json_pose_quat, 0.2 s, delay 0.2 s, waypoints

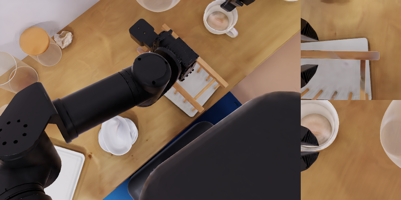R 340 -431 76, 21 13 -97, 43 -90 -3, 10. L 275 -133 86, 0 1 -100, 10 -100 -1, 45. Camera 159 24 887, 12 -9 -99, -63 -78 0
{"right": {"position": [0.340, -0.431, 0.076], "rotation": [0.043, -0.968, -0.218, -0.120], "gripper": 0.010}, "left": {"position": [0.275, -0.133, 0.086], "rotation": [0.007, -0.999, -0.048, 0.000], "gripper": 0.045}}

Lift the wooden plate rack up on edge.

{"right": {"position": [0.337, -0.432, 0.072], "rotation": [0.044, -0.968, -0.216, -0.117], "gripper": 0.030}, "left": {"position": [0.274, -0.135, 0.084], "rotation": [0.004, -0.999, -0.046, 0.003], "gripper": 0.000}}
